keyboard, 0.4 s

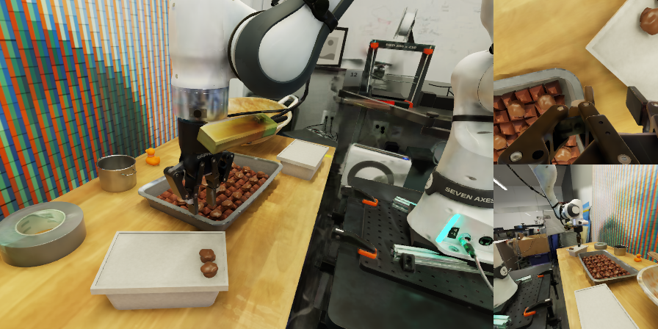R -55 299 440, 4 100 -2, -67 1 -74, 34. Camera 414, 4 43 90, 100 -9 0

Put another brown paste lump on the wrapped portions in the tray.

> d8 f4 s35 q2
